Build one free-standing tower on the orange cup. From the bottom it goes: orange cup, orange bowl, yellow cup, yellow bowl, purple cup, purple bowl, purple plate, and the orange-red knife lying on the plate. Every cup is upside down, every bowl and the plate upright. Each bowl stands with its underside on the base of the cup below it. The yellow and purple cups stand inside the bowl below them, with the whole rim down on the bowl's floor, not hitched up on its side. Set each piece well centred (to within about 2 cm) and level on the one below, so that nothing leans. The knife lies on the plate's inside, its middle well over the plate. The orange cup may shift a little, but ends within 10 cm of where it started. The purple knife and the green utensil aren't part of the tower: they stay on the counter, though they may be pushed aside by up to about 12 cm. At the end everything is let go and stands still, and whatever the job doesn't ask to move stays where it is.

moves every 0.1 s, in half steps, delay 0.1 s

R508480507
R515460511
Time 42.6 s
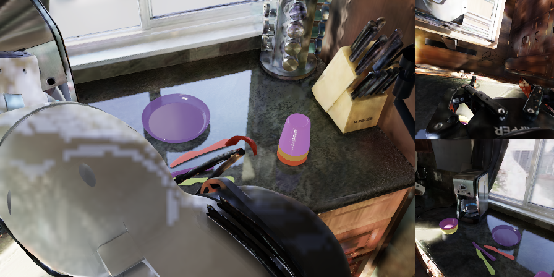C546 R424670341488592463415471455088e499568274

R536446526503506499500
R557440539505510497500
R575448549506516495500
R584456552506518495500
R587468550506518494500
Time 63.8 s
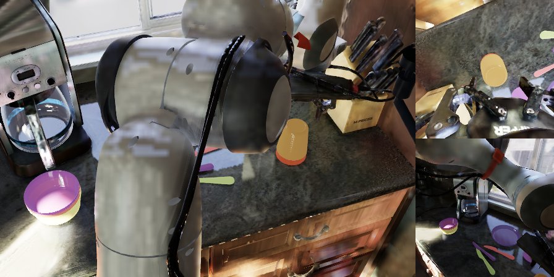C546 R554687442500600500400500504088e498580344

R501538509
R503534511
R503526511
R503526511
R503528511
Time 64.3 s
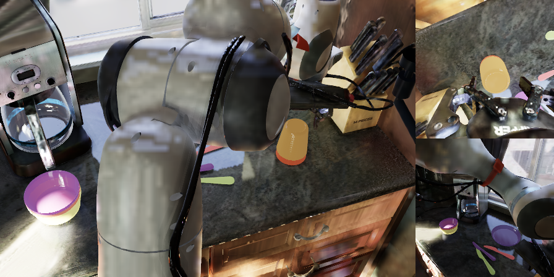C546 R554692442501600499400501504088e498581346

R503524511
R501526511
R501526511
R501526511
R501524511
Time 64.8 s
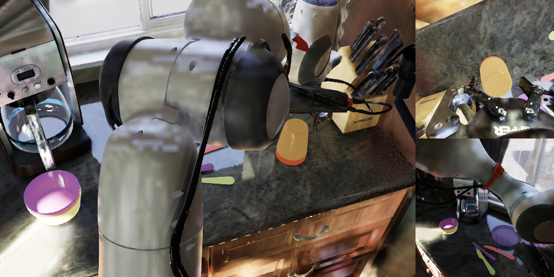C546 R554695442501600499400501504088e498582347

R500520513
R500516513
R500512513
R500512513
R500512513
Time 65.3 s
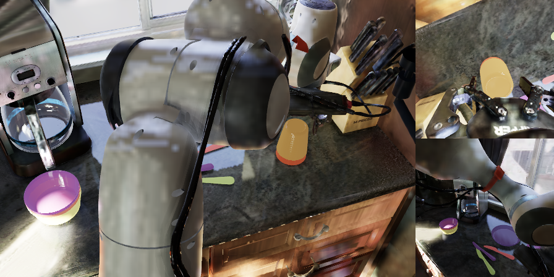C546 R554696442501600499400501504088e498582347

R501510511
R503508509
R503502509
R504500508500498500460
R503498503500498500460
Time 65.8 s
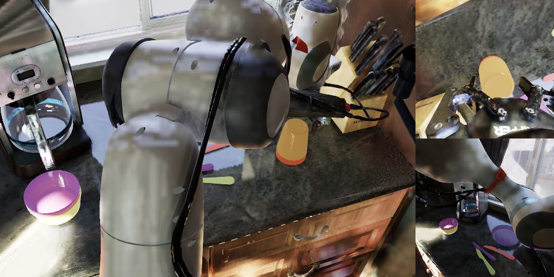C546 R554698443500600500400500506086e498583348

R502498501500498500460
R501498496500500500460
R501498496500500500460
R501498496498500499460
R499498496498500499460
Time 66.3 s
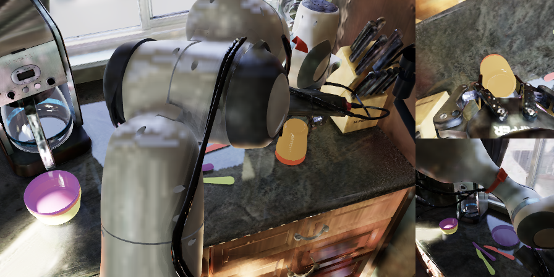C546 R554698444500600500400500505063e498584349

R499500497498500499460
hold
hold
hold
hold
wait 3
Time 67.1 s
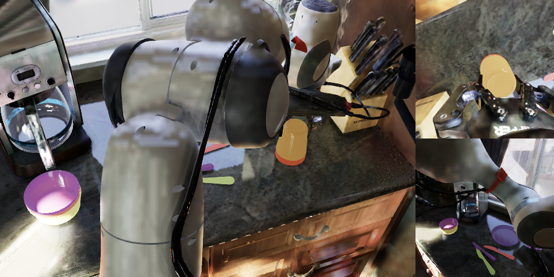C546 R554698443500600500400500505063e498584349

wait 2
R503478499
R503456499
R501432498
R499416497
R497406495
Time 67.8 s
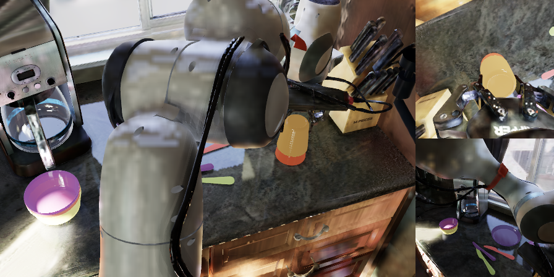C546 R554693444500600499400500505063e498583348

R497404491
R493404487
R489406482
R470422468
R454436454
